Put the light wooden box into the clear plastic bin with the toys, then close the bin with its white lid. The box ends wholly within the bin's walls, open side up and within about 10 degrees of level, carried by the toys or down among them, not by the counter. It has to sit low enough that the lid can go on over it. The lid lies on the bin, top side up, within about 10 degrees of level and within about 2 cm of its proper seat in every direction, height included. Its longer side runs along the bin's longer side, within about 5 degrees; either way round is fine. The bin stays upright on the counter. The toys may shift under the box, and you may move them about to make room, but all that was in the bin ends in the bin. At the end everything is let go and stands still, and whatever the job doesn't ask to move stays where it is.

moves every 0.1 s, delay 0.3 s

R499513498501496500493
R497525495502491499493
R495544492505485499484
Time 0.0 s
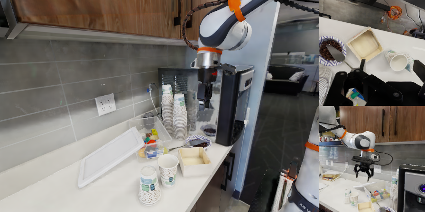C519 R545558391494598484454483413089e618458310

R494557490506480498490
R494566489507477498481
R494570488508476498489
R494570488508475499480
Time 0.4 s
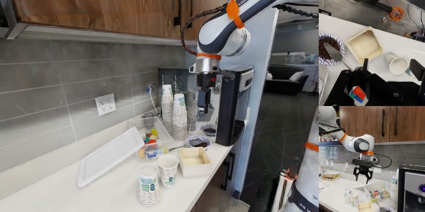C519 R544565389495599485461485409075e617457311

R494570488508475499489
R495564490507476499481
R495559491507478500491
R496546494505482500488
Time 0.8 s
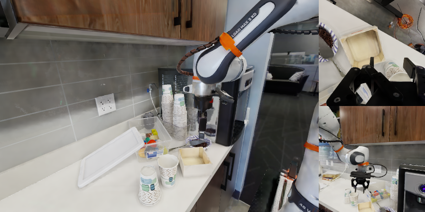C519 R542585385499600492482492402054e611456317

R496537496504485500500
R497522499503490500500
R497511502502494500500
R498503502501496500500
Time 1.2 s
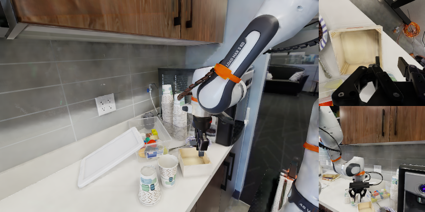C519 R540602382500600498502498400037e601456325

R498499503501497501500
R498498503
R498498503
R499498502
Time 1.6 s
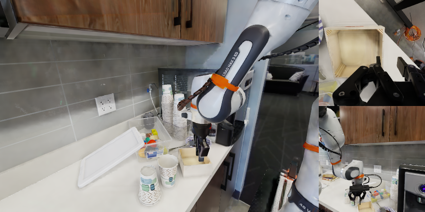C519 R540607381501600499507499400036e596456328

R499498501
hold
hold
hold
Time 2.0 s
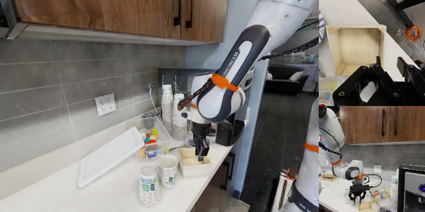C519 R540606382500600500509500400036e596456328

R500511501
R500522502
R500523501
R502530499
R502531499
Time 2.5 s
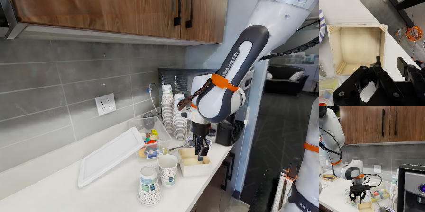C519 R539607382499600500509500400036e595456328

R502530499
R502528500
R501524501
R499518501
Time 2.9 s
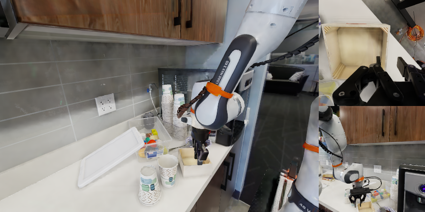C519 R539613382499600500510501400036e588457332

R498515501
R497514500
R498515500
R499515500
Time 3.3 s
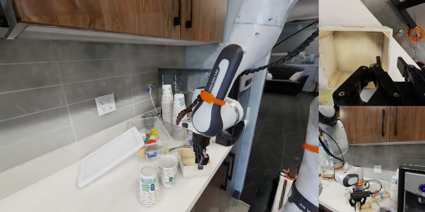C519 R540618382499600500510500400036e582459336

R500515500
R501512501
R501510501
R501507502
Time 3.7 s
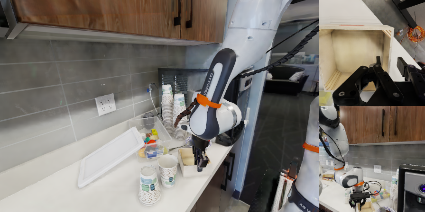C519 R539621382499600500510500401036e579460337

R501506502
R501505501
R501505501
R501504501
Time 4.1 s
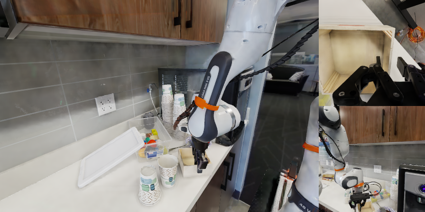C519 R539622382500600500510500401036e577461338

R500503501
R500502501
hold
hold
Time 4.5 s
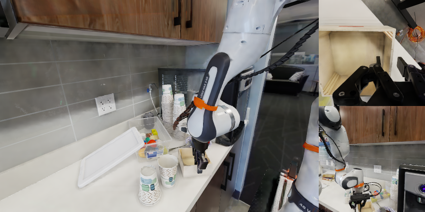C519 R540623382500600500509500400036e576462339

hold
hold
hold
R500499499500500500464
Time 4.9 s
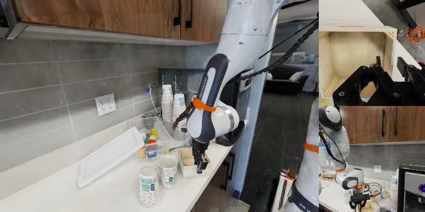C519 R540624382500600500509500400036e575462339

R500499499500500500464
R500499499500500500467
R500499499500500500477
R500499499500500500487
R500499499500500500495
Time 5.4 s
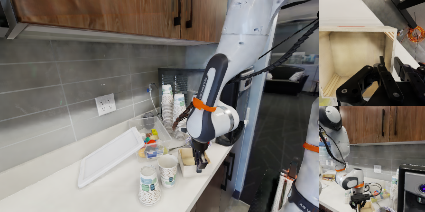C519 R540624383500600500509500400018e575462339

R500484499500500500495
R500469499500500500495
R500447498
R500428495500501501495
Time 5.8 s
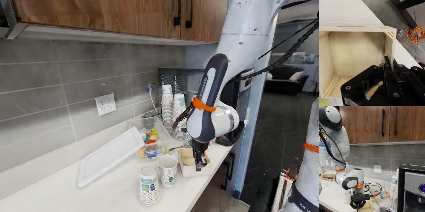C519 R540624383500600500509500400005e576462339

R501415493
R503408491500501502495
R499412499
R494419509500501501495
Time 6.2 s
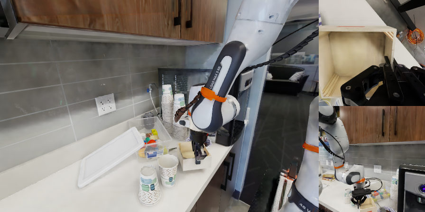C519 R539613384501600500512500401005e587458333

R479444527501500500495
R466468542501499498495
R457488553500497497495
R449501558498496496495
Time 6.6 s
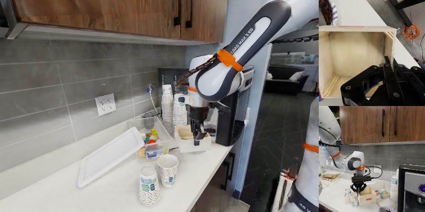C519 R536589385498600500513500401005e607456321

R445508562497496495495
R443510565498495495495
R443510566498495495495
R443509566498495496495
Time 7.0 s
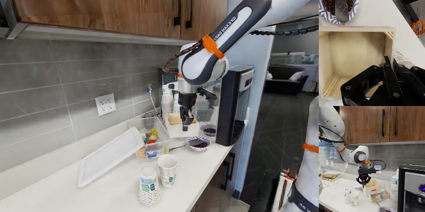C519 R524580398496600502515502401005e601456325

R444507566498495496495
R444507567498495497495
R445506568499495497495
R446507570499495497495
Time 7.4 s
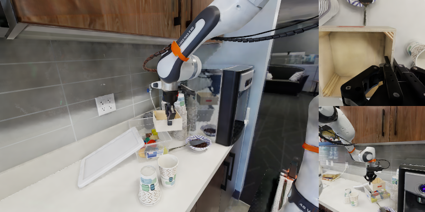C519 R508581415497600501519502402005e581460337

R449508566498495497495
R451509562498496497495
R458509551498496498495
R465508541498497498495
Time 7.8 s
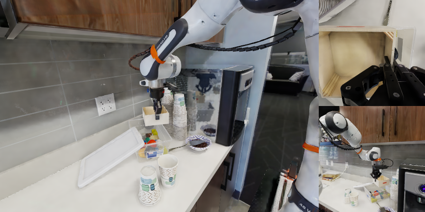C519 R493581433498600502524502403005e565469347

R476507526498498498495
R485505515
R492504508
R495502503
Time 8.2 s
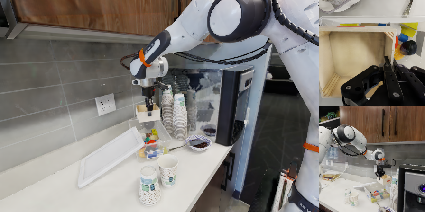C519 R482583446499600501527502404005e555480356

R497502501
R498502501
R499503501
R500502501
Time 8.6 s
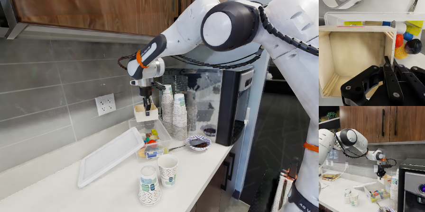C519 R479583449500600501528501404005e553485359

hold
hold
hold
hold
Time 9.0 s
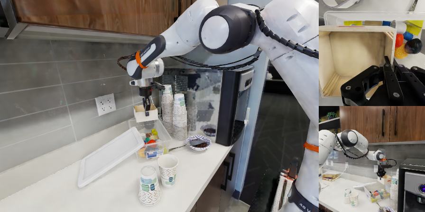C519 R479584449500600500528500404005e552486360

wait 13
R499518497501499501495
R497536495
R497551496
R497560499
R497557503
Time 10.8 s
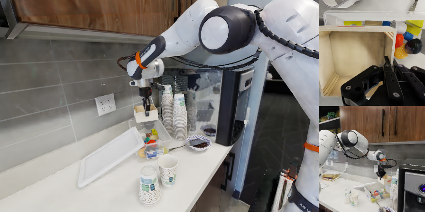C519 R479585449500600499528500404005e552486360

R498550505
R497538506502500502495
R497529507502500502495
R497521507502500502495
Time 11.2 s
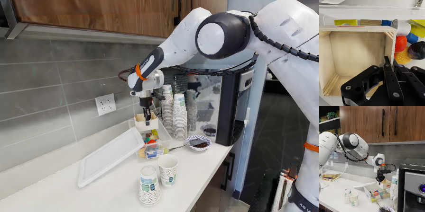C519 R479599446500600499529499404005e550490361

R497517506
R496512505
R496509504
R494509502
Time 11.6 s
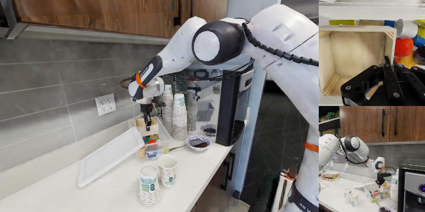C519 R479607447500600499528499404005e548493363

R492509500
R490510498
R489510497
R489510497
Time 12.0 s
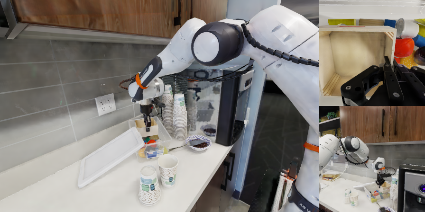C519 R478608446500600499529499404005e548493363

R490510498
R492510500
R494511502
R496511503503502500495
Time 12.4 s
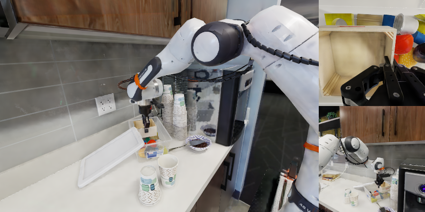C519 R476609444499600499530499405005e547493363

R496511504503502500495
R496511504502502500495
R497511504
R496510504
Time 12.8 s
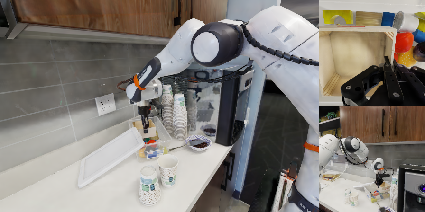C519 R475609444499600499530499405005e547494363

R496509504502502501495
R496508504503502501495
R496508504503502501495
R497508504
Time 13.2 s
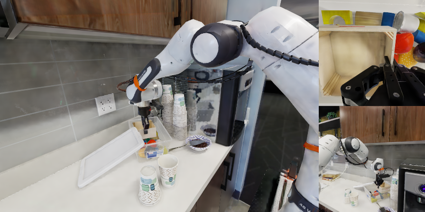C519 R475610444499600499530499405005e547494363

R497507502
R498505501
R499503501
hold
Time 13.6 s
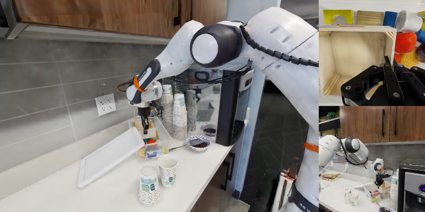C519 R475611444498600500530501405005e547495363

hold
hold
hold
hold
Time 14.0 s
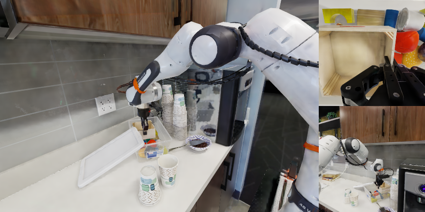C519 R474612444498600501529502404005e546495363

hold
R501500500500500499535
R501501500500500499535
R501500500500500499533
R500500500499500500524
R500484500499499500514
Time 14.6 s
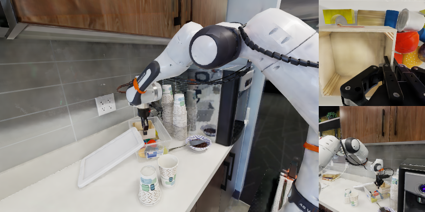C519 R474612445498600501529502404012e546495363

R500469500499499500505
R500448499
R501429497
R496425482501499497500
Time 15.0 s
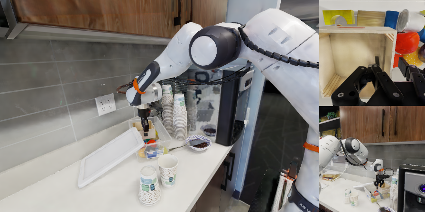C519 R474612445498600502529502404040e546495362

R492429468504498494500
R484453448507497490500
R480475433508496488500
R480494426509496487500
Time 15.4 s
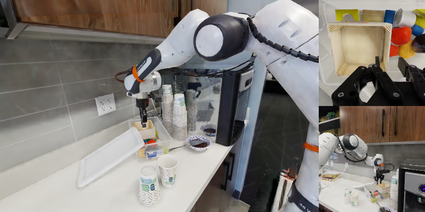C519 R472596445498600502529503404040e548489359

R482503426510496486500
R484507430511496486500
R485508434511495487500
R485510437511495488500
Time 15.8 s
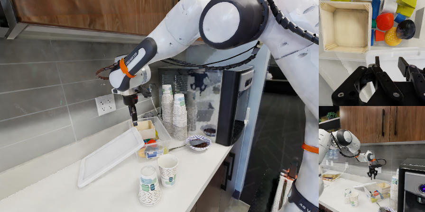C519 R463588426507599511533508406040e547483348

R484513440511495488500
R485516446511496488500
R485519453510496489500
R487516466509497491500
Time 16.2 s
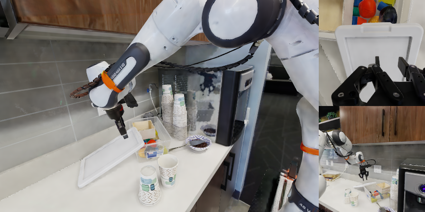C519 R455592404518596522539514409040e542483337

R488512478508497492500
R492505493506498495500
R495499503504499496500
R498496508502500497500
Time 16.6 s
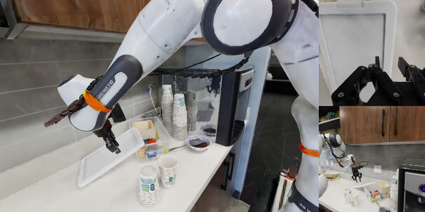C519 R451598386525592531545518412040e537486329

R500494509
R500494507
R500496505
R499497504
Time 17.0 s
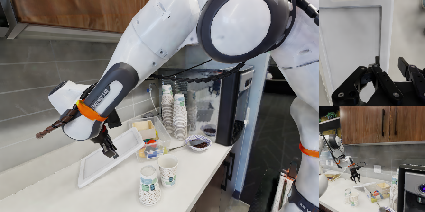C519 R449600384527590534546519413040e535489327

R499499503
hold
hold
R500501498
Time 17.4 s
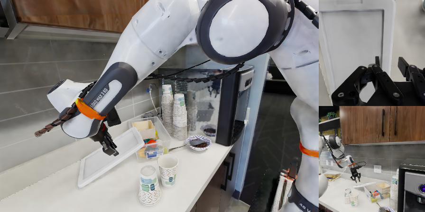C519 R449598385528589535546520413040e535489327

R500500498
hold
hold
hold
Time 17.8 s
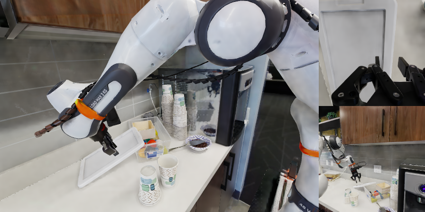C519 R449599386528589535546520413040e534490328

hold
R497510498
R493519497
R490526496499499500500
R488528497
R489522499
R492519501
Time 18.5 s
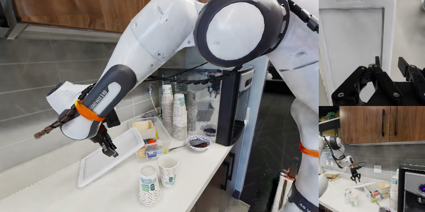C519 R449601385529589535547519414040e534491328

R494516502
R496514503499501503500
R497513502499501503500
R497511501499501503500
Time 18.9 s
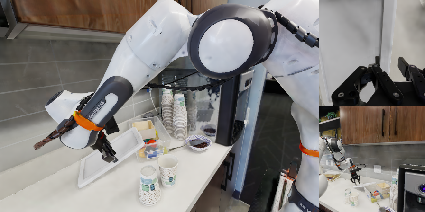C519 R448607384530589535548518414040e531495328

R498511500499501503500
R498512500500501503500
R499512499500501503500
R499511499500501503500
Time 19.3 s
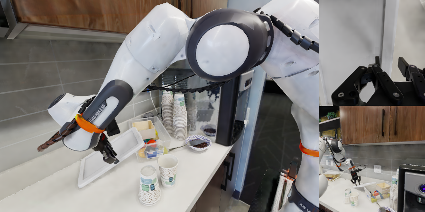C519 R448609385530589535548518414040e531496329

R499509499500501503500
R499507499500501503500
R499506499500501503500
R499505499500501503500
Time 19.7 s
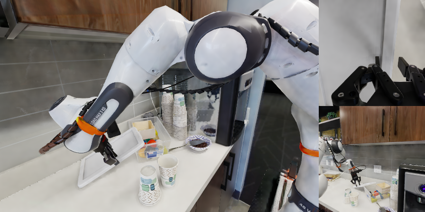C519 R448611385530589535548518414040e530497329

R500505499500501503500
R501504499
R502503499
R502500499
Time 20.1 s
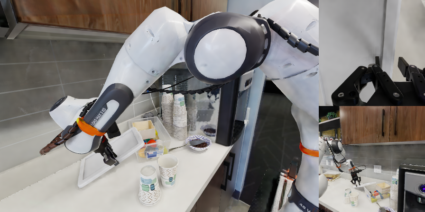C519 R448611386529589535548518414040e530497329

R501498499
R501498499
R502498499
R502498499
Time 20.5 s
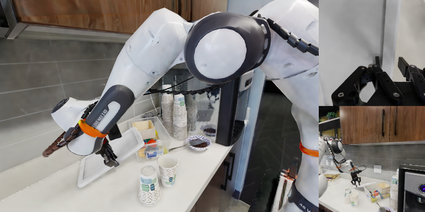C519 R448613386528590535547519414040e530497329

R502498499
R502498499
R501498498
R500498498
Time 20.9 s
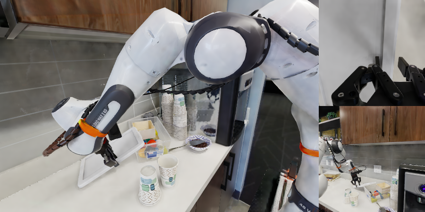C519 R448613386528590534547519414040e530497329

R500499498
R499499499
hold
hold
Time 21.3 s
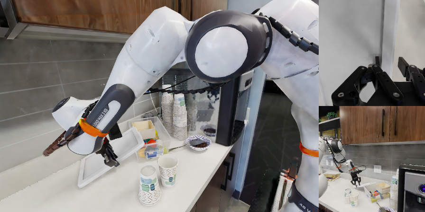C519 R448613385528590534547519414040e530496329

hold
R500500501500500500460
R500500501500500500460
R500500500499500500463
R500501500499500500473
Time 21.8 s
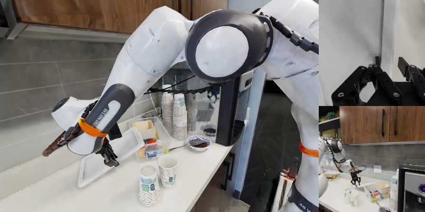C519 R448612385528590535547519414038e530496329

R500502500499500499476
R500502500500500499477
R501487499500500499477
R501471499
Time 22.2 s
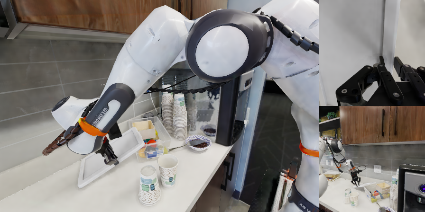C519 R448612385527590534546519413023e531495329

R504454496497504504490
R507441493495507509490
R511444492493512514490
R517452492492516516490
R517466497493520516490
R515478501495522516490
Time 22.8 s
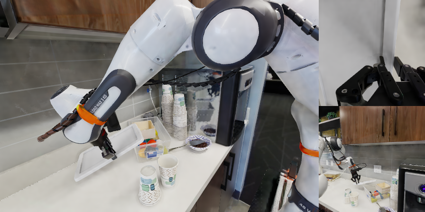C519 R447602384524592531542519411023e534490329

R511487506497524514490
R507491510498525512490
R503493514499526511490
R500494518500526510490
